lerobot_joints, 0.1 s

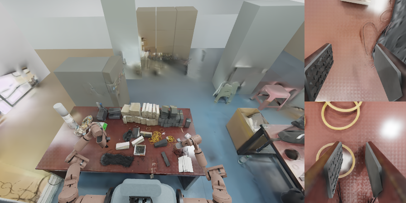R joints -57 70 71 -101 30 102 4, 523 -278 19, 35 13 -93, 35 -94 0, 26. L joints -138 -62 131 -97 -55 113 30, 484 419 105, 2 -5 -100, -97 -26 0, 48. Camera -55 -57 1249, 70 3 -71, 3 -100 -2
{"right_j1.pos": -57.3, "right_j2.pos": 70.3, "right_j3.pos": 71.4, "right_j4.pos": -100.7, "right_j5.pos": 30.1, "right_j6.pos": 102.2, "right_j7.pos": 4.2, "right_grip.pos": 31, "left_j1.pos": -137.8, "left_j2.pos": -62.0, "left_j3.pos": 130.9, "left_j4.pos": -97.3, "left_j5.pos": -54.6, "left_j6.pos": 112.7, "left_j7.pos": 30.0, "left_grip.pos": 58}

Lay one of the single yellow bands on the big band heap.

{"right_j1.pos": -57.1, "right_j2.pos": 69.7, "right_j3.pos": 70.0, "right_j4.pos": -100.5, "right_j5.pos": 30.6, "right_j6.pos": 101.3, "right_j7.pos": 5.6, "right_grip.pos": 30, "left_j1.pos": -137.8, "left_j2.pos": -62.0, "left_j3.pos": 130.9, "left_j4.pos": -97.3, "left_j5.pos": -54.6, "left_j6.pos": 112.7, "left_j7.pos": 30.0, "left_grip.pos": 58}
